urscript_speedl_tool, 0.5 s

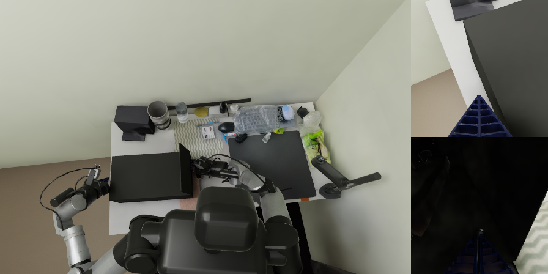R -111 1341 316, -94 27 19, 20 0 98, 6. L -490 1230 222, 19 77 61, 96 0 -29, 0. Camera 1359, 0 94 34, 100 0 0

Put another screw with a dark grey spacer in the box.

speedl(in_tool([0.005, 0.017, -0.072, -0.03, -0.02, 0.00]), a=5) # right
rq_move(204) # right
speedl(in_tool([0.000, 0.000, 0.000, 0.00, 0.00, 0.00]), a=5) # left
rq_move(255) # left
